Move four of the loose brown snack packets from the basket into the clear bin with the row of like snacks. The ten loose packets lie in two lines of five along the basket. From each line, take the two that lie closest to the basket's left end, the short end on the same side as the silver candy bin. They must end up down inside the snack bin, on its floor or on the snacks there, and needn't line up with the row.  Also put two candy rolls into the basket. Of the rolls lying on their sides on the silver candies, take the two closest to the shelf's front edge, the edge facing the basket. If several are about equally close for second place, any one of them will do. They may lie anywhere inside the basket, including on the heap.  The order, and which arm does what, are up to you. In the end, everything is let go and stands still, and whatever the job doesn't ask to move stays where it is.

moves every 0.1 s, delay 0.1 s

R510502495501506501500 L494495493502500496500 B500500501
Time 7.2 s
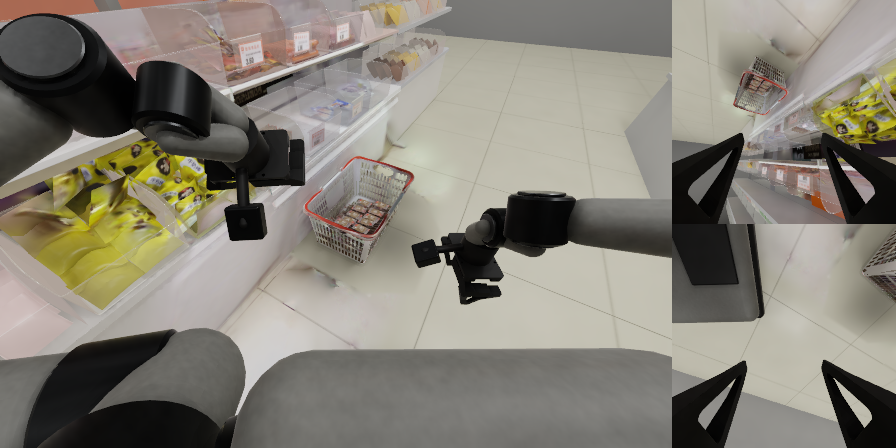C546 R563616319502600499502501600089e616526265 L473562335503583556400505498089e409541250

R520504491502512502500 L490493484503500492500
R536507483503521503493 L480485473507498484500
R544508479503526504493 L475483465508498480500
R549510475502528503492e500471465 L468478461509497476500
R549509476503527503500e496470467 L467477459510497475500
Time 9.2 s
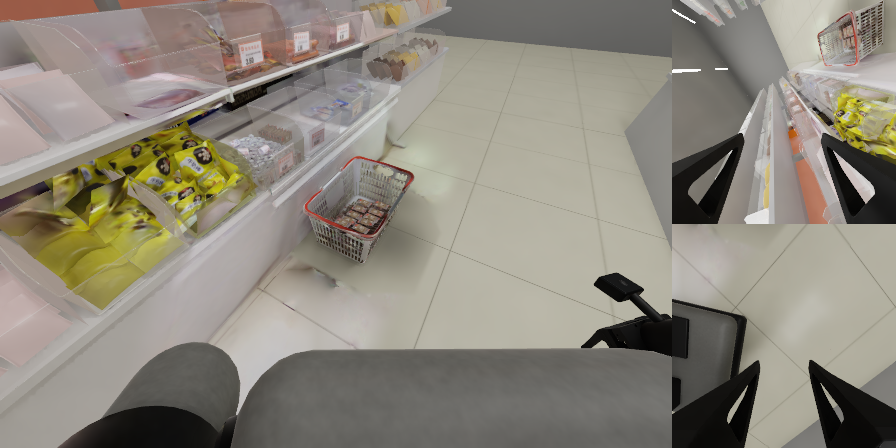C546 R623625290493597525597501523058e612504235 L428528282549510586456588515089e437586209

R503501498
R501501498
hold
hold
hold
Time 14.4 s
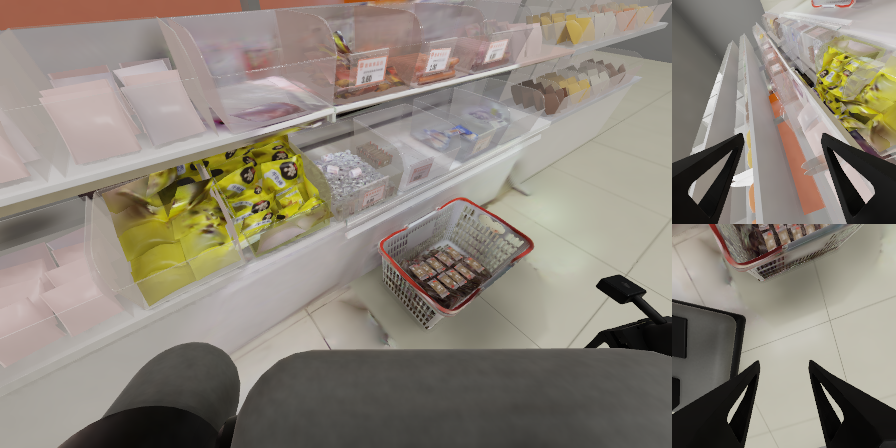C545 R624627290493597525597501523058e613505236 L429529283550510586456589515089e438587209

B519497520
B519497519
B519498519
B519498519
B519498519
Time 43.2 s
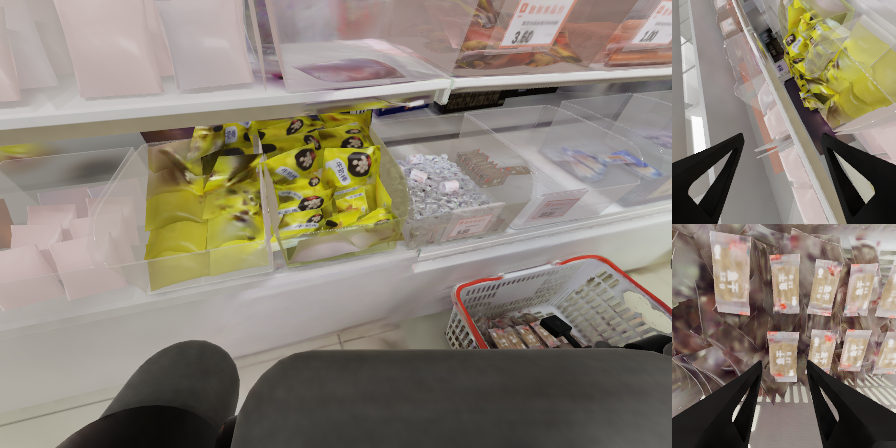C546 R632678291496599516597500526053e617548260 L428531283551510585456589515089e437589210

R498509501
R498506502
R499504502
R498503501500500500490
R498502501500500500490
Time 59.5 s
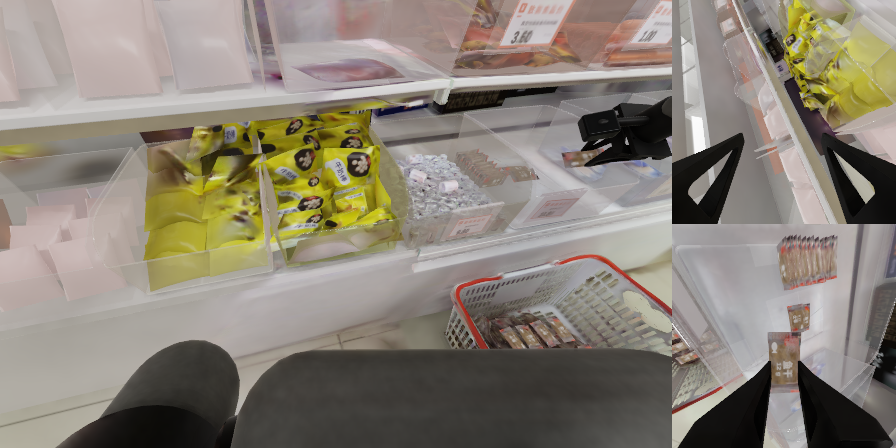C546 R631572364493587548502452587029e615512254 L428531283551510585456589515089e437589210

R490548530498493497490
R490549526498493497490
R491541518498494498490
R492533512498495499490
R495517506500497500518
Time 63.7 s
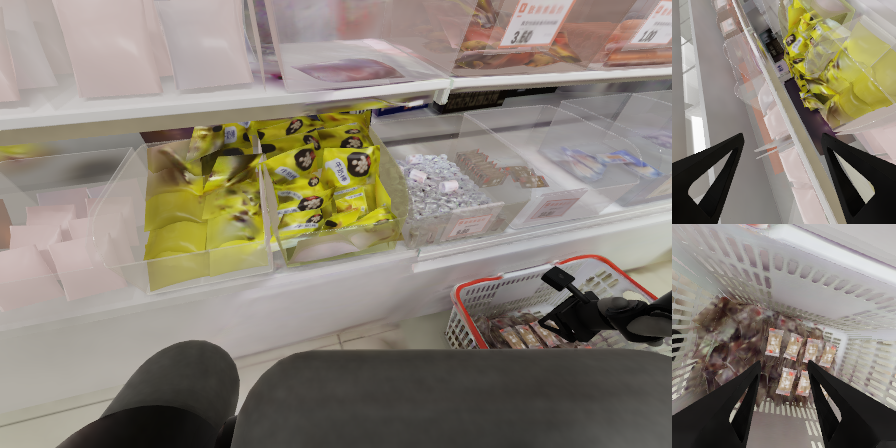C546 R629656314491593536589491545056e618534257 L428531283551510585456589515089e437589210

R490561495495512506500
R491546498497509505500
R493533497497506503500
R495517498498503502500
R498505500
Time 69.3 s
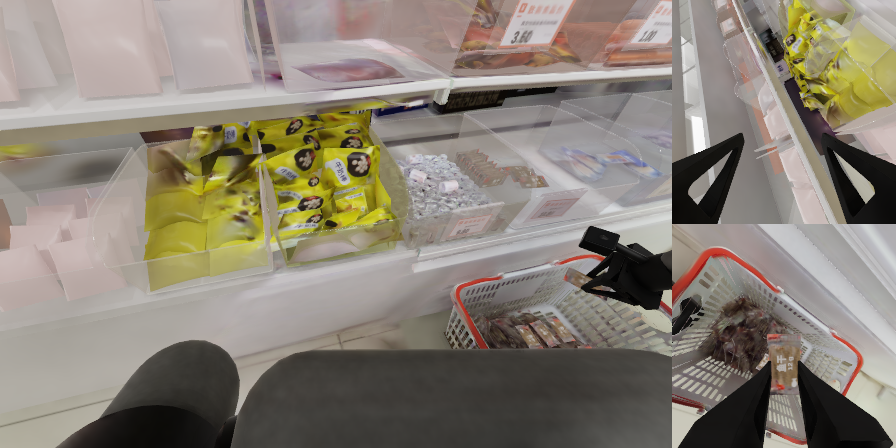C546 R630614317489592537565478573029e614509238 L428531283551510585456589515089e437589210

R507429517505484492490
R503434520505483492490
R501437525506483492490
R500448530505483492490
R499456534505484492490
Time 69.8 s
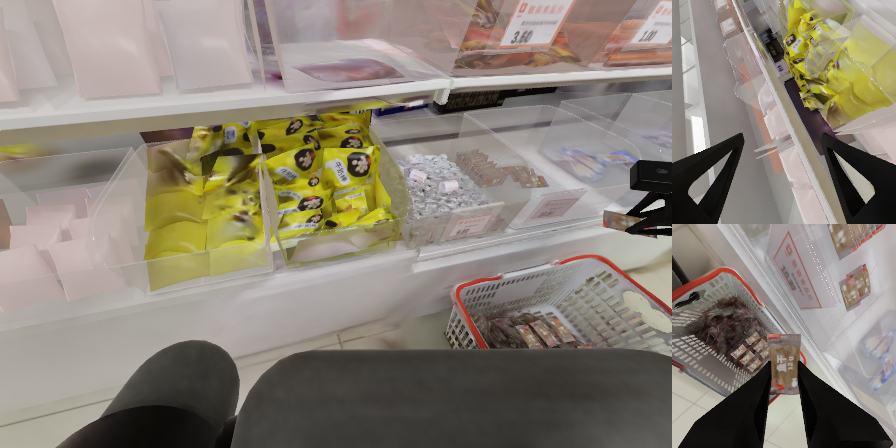C546 R632580328490590543539464585029e610503229 L428531283551510585456589515089e437589210

R497471543504484492490
R490480551504482492490
R487497554503484493490
R488514550501486494490
R487529548499487494490
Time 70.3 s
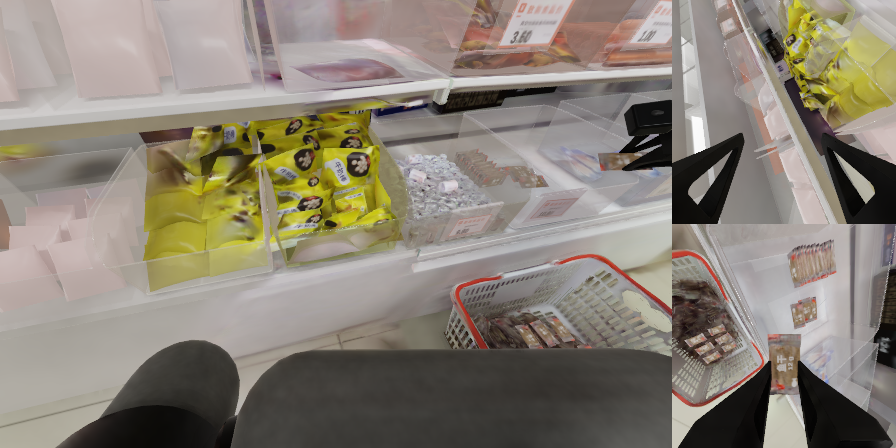C546 R632565351492587549510452587029e613506241 L428531283551510585456589515089e437589210

R487537547498489495490
R488542540497490496490
R489545532495491496490
R492550520493493497490
R493551513493494497490
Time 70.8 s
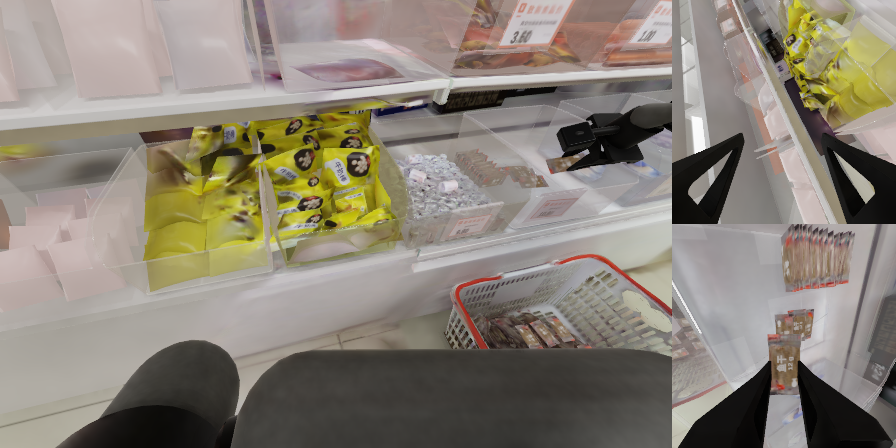C546 R629581371493589545492455589029e615518263 L428531283551510585456589515089e437589210

R496544503493496498490
R498535498494497499490
R499518498497498499518
R499508499499499499518
R498504499499499500513
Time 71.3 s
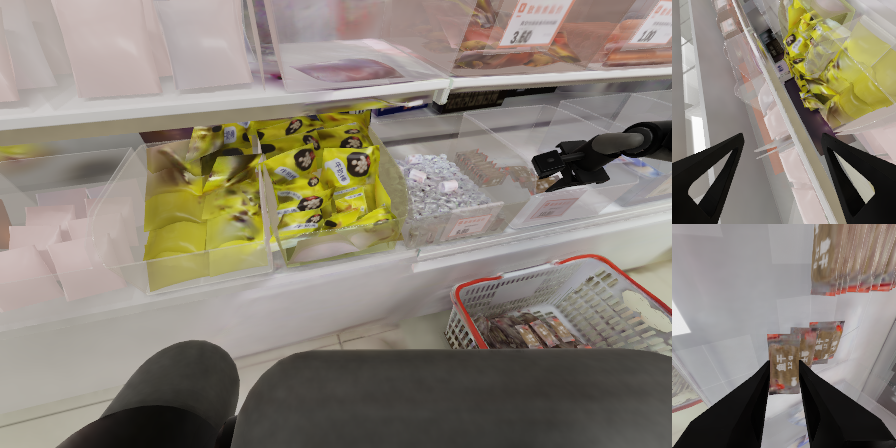C546 R629596373493592538487462592038e614525271 L428531283551510585456589515089e437589210

R500503499
R499503499
R498504499
R498503500
R499503500
R500502500
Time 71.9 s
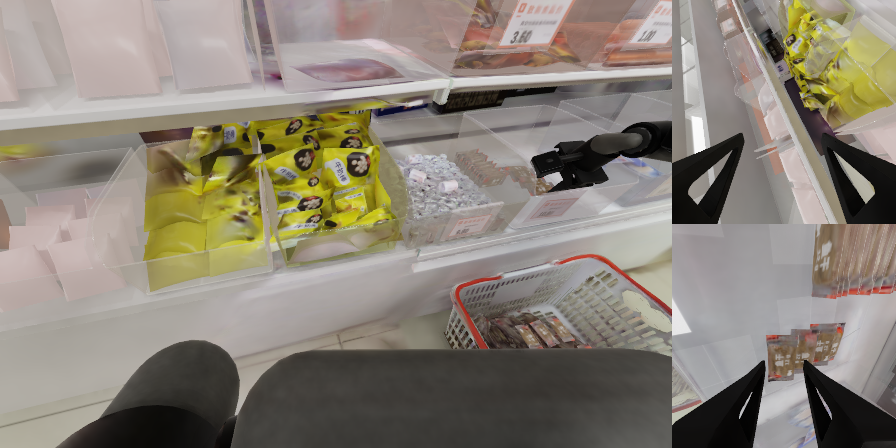C546 R628596373493593537487462592045e614525271 L428531283551510585456589515089e437589210

R501502499
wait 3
R498488503502499500500
R495476505504497500500
R490462498507497501500
R488451489508498502500
R491452478508500501500
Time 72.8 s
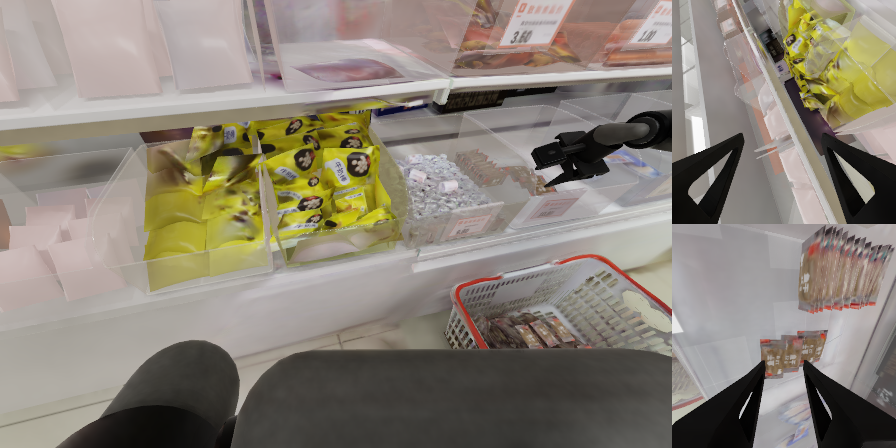C546 R623588372489591541482458589045e614522267 L428531283551510585456589515089e437589210

R491458472506502501500
R485463468504502501500
R481463468504502501500
R475467467504501501506
R472470467503501501506
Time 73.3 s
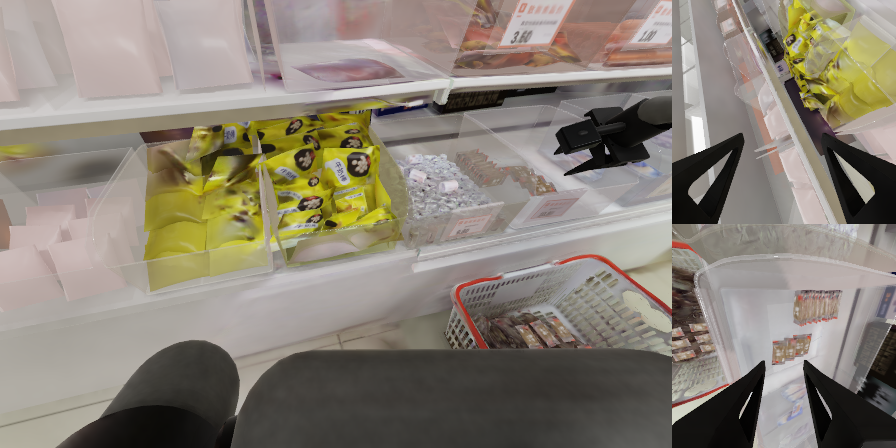C546 R615572359488588546483453586045e615509249 L428531283551510585456589515089e437589210

R464475470502501501506
R458479473
R451488480501500502500
R450495488
R451507500501499501500
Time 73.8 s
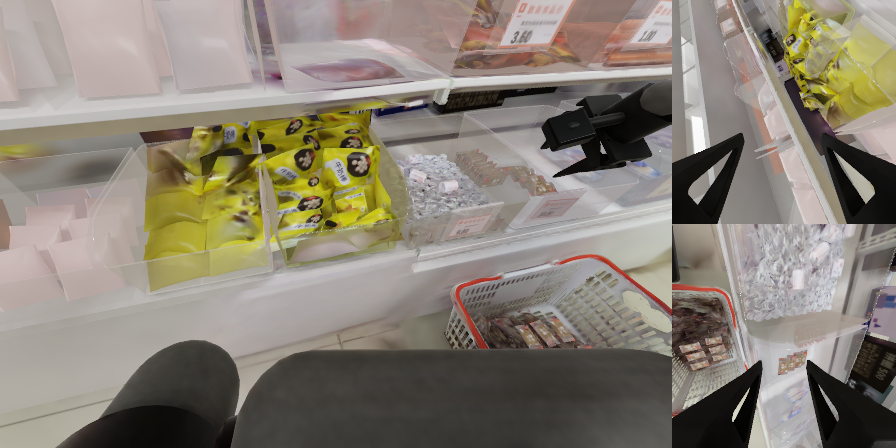C546 R592562345487587548483451585052e611503235 L428531283551510585456589515089e437589210

R451514510502497501500
R456524521502495500500
R462531525502495499500
R469536529500495498500
R476536532499496498500
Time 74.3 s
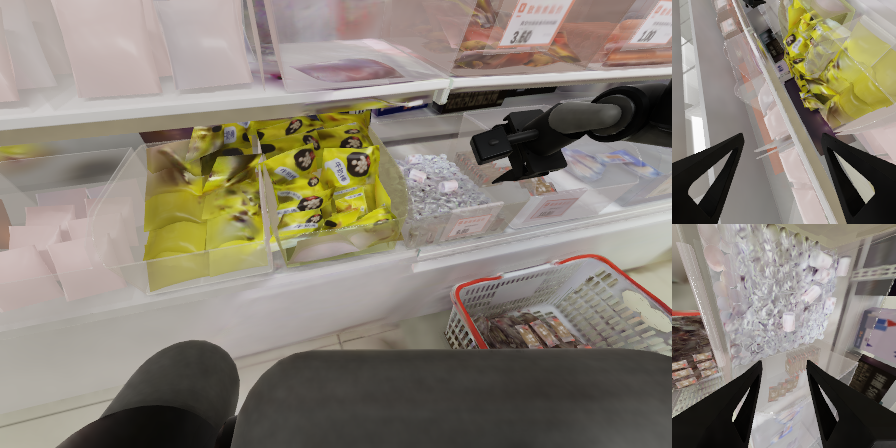C546 R572571352485586549478449583052e613506247 L428531283551510585456589515089e437589210

R482529528498497499500
R484519522498498499500
R492508512
R497503504
hold
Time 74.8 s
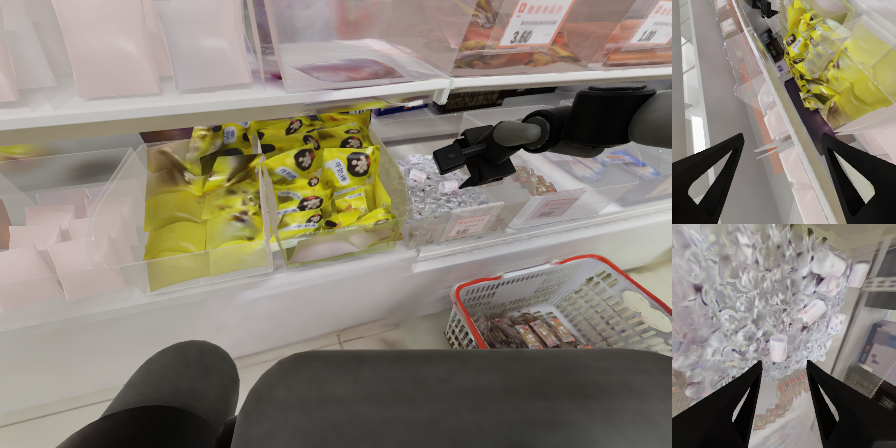C546 R566582362485587546473451583052e612514263 L428531283551510585456589515089e437589210

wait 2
R501504501499500500500
R501508503498500500500
R500511504497500500500
R496511503497499500500
R495510503497499500500
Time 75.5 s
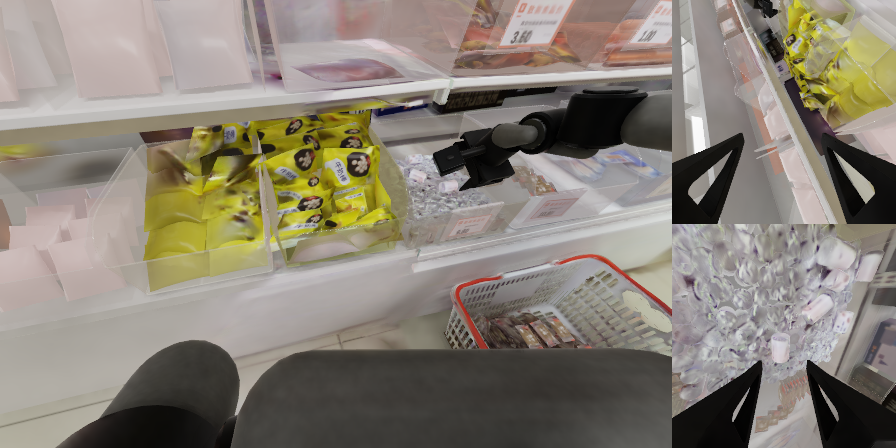C546 R567584363486589544474454585052e612515265 L428531283551510585456589515089e437589210

R496510503497499500500
R496511503497499500495
R496512503497499500495
R497508502498499500494
R497504501
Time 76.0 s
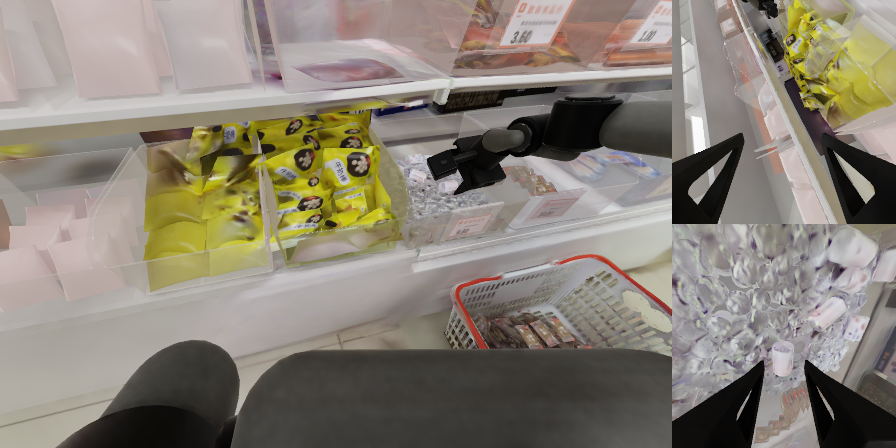C546 R566589365487591539474459587047e611517268 L428531283551510585456589515089e437589210

R498503501500499500492
R498503500500499500492
R498503500500500500492
R498503500500500500492
R498503500500499500492
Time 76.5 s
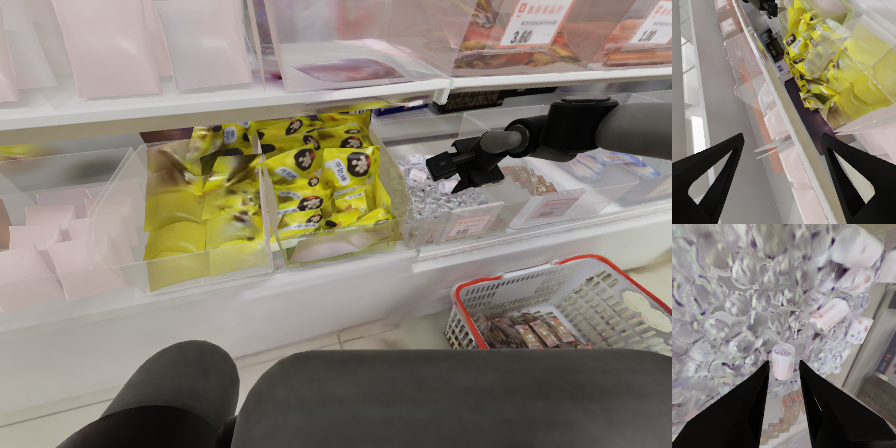C546 R566590365487591539473459587033e611518269 L428531283551510585456589515089e437589210

R499502500500500500492
R499502500500500501492
R498502500500500501492
R499502500500500500492
R499502500500500500492
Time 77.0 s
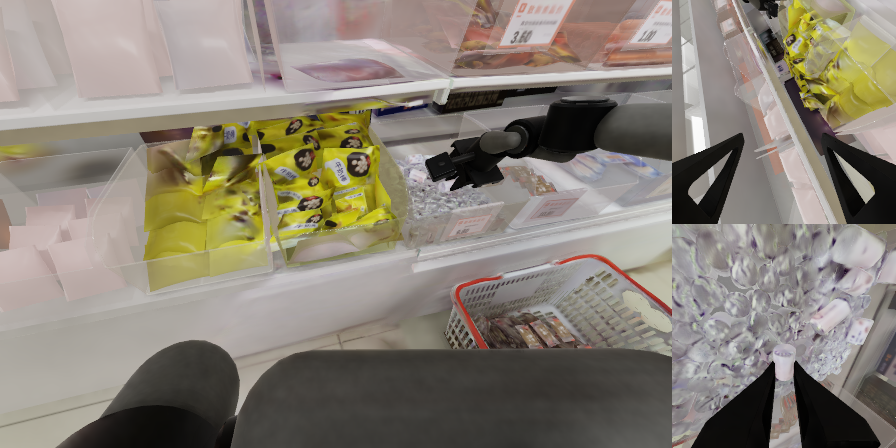C546 R566590365487591539473459587020e611518269 L428531283551510585456589515089e437589210

R498501500500500501495
R499501500500500501495
R500497500501500500506
R500493499
R501485497503500501500
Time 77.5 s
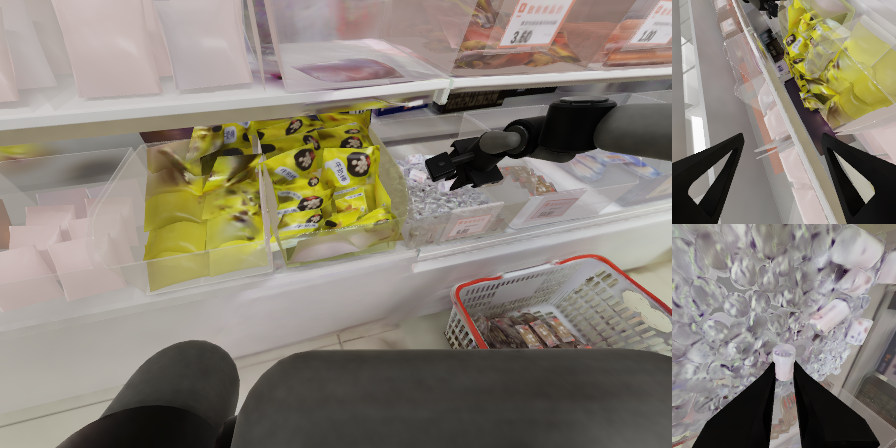C546 R566590365486591539473459587020e611518269 L428531283551510585456589515089e437589210

R502479495505500501500
R505478495506501501500
R506481495506501501500
R504490495504501500500
R503496498
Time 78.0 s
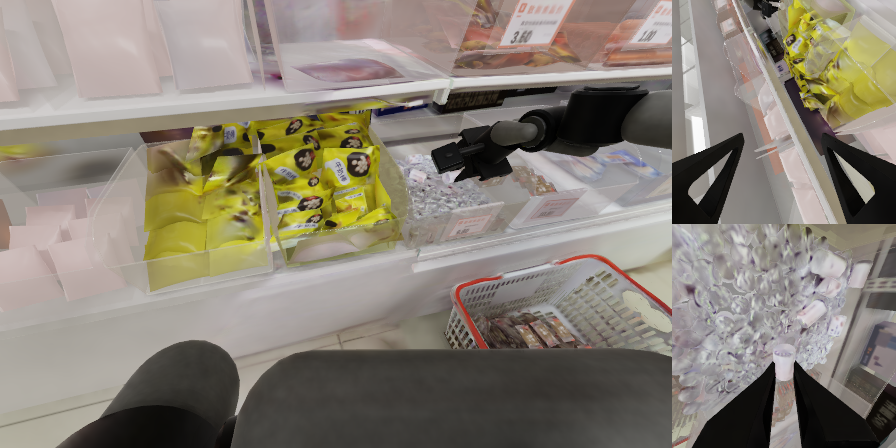C546 R565582363485588545474452584020e612514264 L428531283551510585456589515089e437589210

R502498500
R502498500
R502498500
R502498500
R502498500
hold
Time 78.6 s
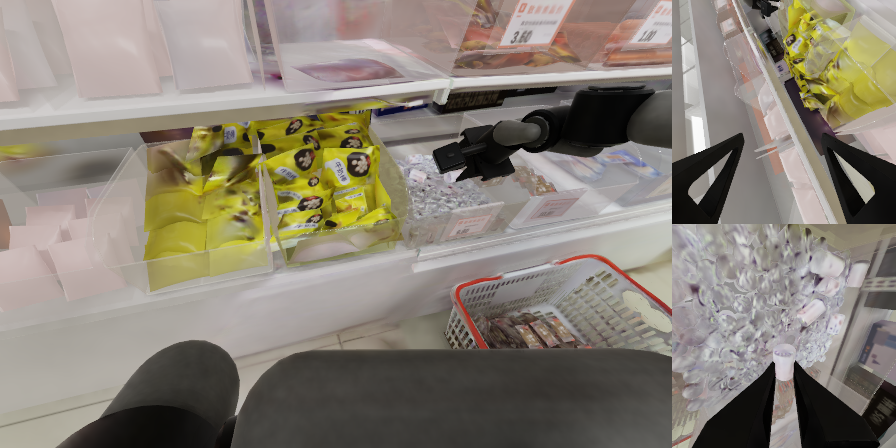C546 R566582363485587546474451583020e612513262 L428531283551510585456589515089e437589210

hold
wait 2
R504493490500501501500
R507484480501502502500
R514472466501506504500
R518466457500508505500
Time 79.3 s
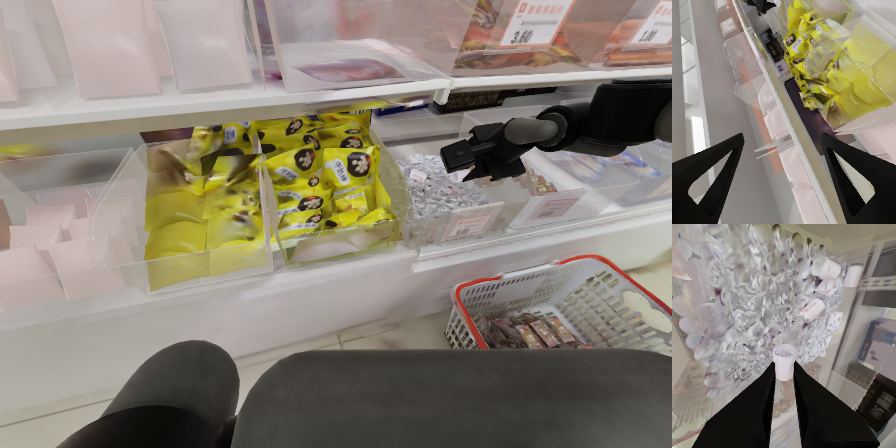C546 R567577357484587547477451584020e613510255 L428531283551510585456589515089e437589210

R522469452498510505500
R524476452497511505500
R526495450494511505500
R527507452494511505500
R530526457493511504500
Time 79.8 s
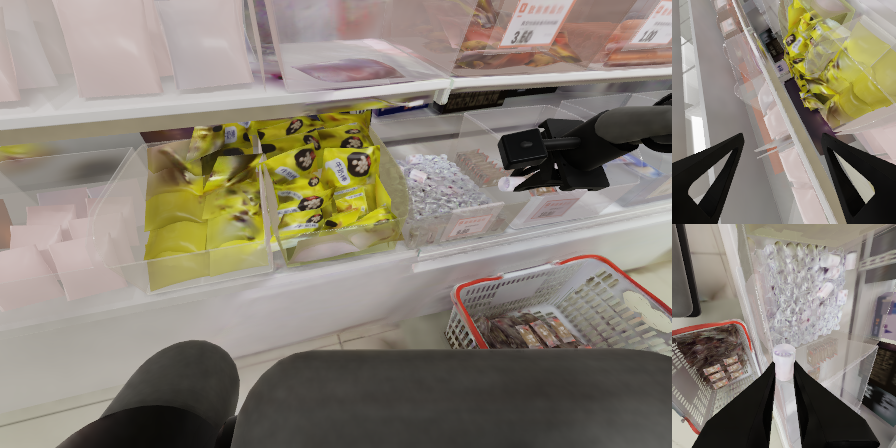C546 R578568333484588545497454589020e610502228 L428531283551510585456589515089e437589210

R530538463494510503500
R531552472494510503500
R530561477494510503500e502508503
R531566483494509501500e508510517
R526562491495507500500
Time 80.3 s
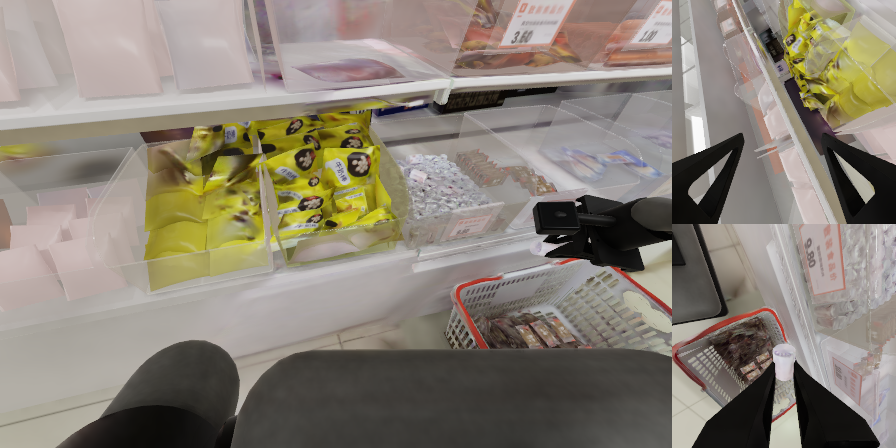C546 R594592315487592538519465592020e607504219 L428531283551510585456589515089e437589210

R523560499497506500500
R521571492494507502500
R520574491493507503500
R517572495495507503500
R516573497495507503500
